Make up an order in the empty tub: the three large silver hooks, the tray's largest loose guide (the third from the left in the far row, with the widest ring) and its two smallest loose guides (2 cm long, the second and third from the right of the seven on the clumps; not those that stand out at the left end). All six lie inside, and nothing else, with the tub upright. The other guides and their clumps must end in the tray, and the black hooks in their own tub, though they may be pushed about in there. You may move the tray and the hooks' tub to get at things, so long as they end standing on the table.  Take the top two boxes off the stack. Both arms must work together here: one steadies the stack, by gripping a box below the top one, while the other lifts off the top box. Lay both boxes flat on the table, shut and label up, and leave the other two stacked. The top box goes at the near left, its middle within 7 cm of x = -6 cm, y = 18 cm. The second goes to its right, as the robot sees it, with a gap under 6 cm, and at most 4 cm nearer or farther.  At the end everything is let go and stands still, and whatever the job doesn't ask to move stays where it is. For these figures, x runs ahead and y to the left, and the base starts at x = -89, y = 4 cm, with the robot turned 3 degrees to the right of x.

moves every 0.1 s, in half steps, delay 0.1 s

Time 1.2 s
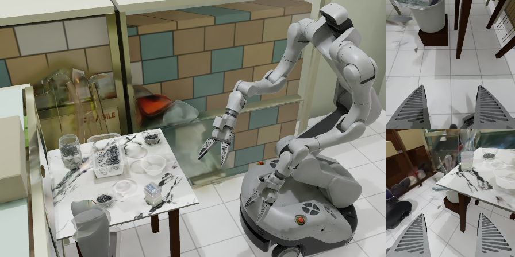C534 R524796614467558426410506544119e607756736 L569870604454587483468501595119e683763632 E500533

R577372388507442525500e380442502
R582406425513444525500e379430504
R575438463520450523500e384420510
R562468503529454522500e389408514
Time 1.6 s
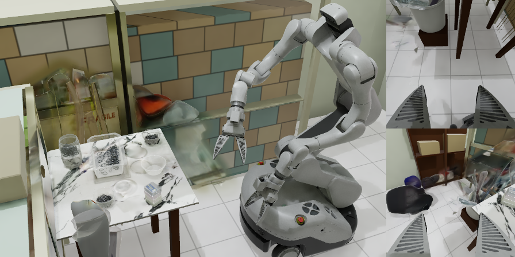C534 R543782600488562422401492509119e588745737 L569870604453587483468501595119e683763632 E500533

R540490540533460521500e396398518
R517506572538466518500e404390525
R489516601541474515500e416384528
R465516625542482513500e427380534
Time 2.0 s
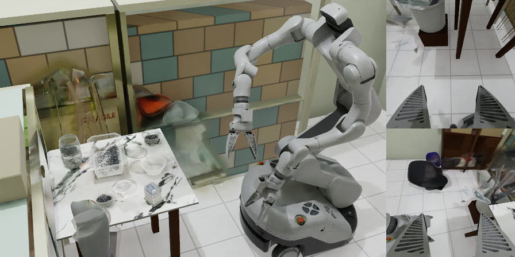C534 R552788616500583444404485477119e568723742 L569870604453587483468501595119e683763632 E500533

R449510643543490511500e439380540
R437500656541498511500e451378543
R429488660537504508500e465382546
R428476662536508505500e475388547
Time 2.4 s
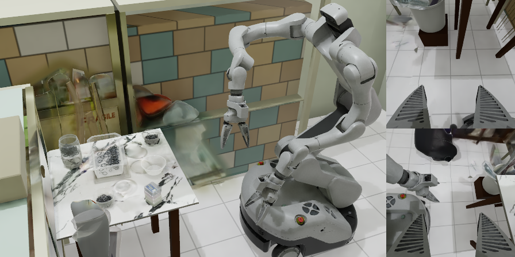C534 R544791644499594467405489470119e559704749 L569870604453587483468501595119e683763632 E500533

R433464659533512502500e486392546
R443458650529516501500e494400546
R451454636523518501500e501412544
R463452618519518500500e508422542
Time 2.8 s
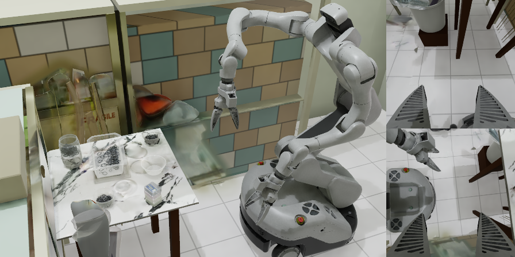C534 R535786676498599489403495478119e557685757 L569870604453587483468501595119e683763632 E500533

R472454604515518498500e509432538
R479460586511516499500e511444533
R487466567509512499500e510456528
R491474548507508498500e509470519
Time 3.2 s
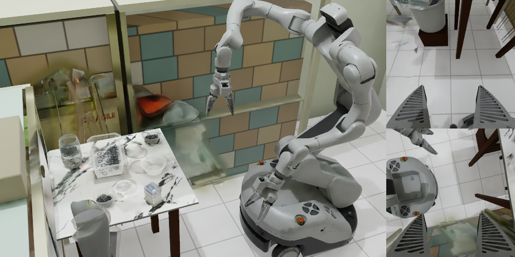C534 R532779695499600498401499488119e559674764 L569870604453587483468501595119e683763632 E500533

R495484528503506499500e507482513
R496492513e504492508
R498496506
hold
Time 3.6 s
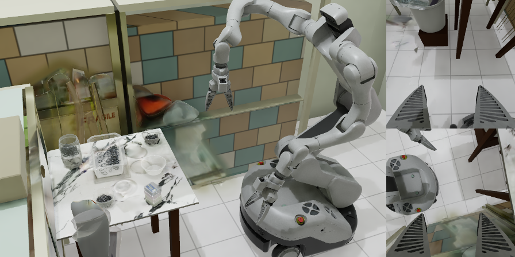C534 R531777697500600499400500490119e560671765 L569870604453587483468501595119e683763632 E500533

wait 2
L477488507501504504500e494500494
L415454532503516516500e475500480
L331398571508532530500e448500459
L274340607508548542500e423494438
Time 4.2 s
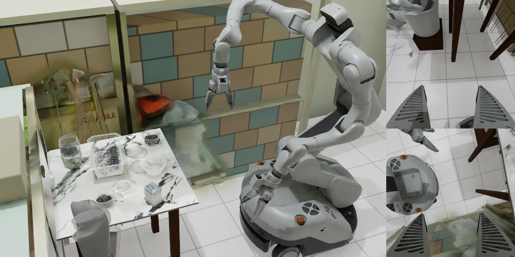C534 R531777697500600499400500491119e560671766 L548858616441581496484494598119e676763626 E500533

L260292645507562550500e405484422
L354360586504540533500e439486447
L380350603503544530500e432476443
L385310680501572536500e407458423
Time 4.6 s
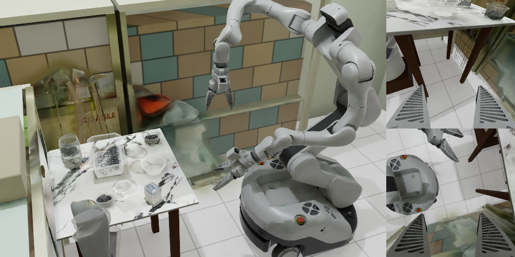C534 R531777697500600499400500491119e560671766 L517826646427563526525489596119e662759615 E500533

L419354619499550529500e432466443
L460368603497552524500e433454439
L506362663493576521500e415432423
L543360658490588520500e406410412
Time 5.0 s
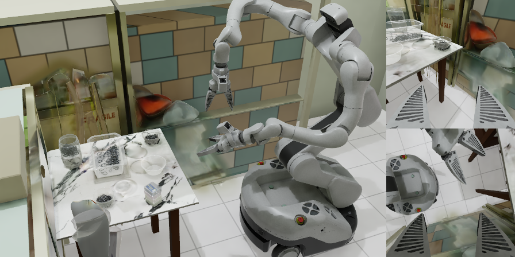C534 R531777697500600499400500491119e560671766 L515799679440553560569496572119e647748601 E500533

L579400602484580512500e419402418
L599438552482570503500e437400428
L602462517482558498500e452408439
L587478489485546495500e467420452
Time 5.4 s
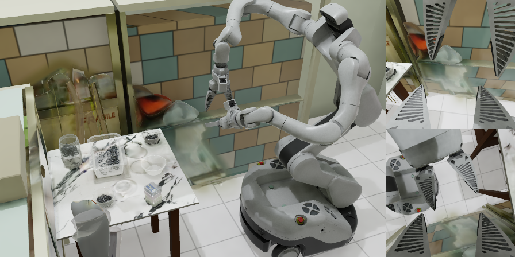C534 R531777697500600499400500491119e560671766 L537789691474560575595501532119e635732589 E500533

L567484479487532496500e480438464
L536490478492518498500e490460478
L514492490498508499500e497482491
L501496496
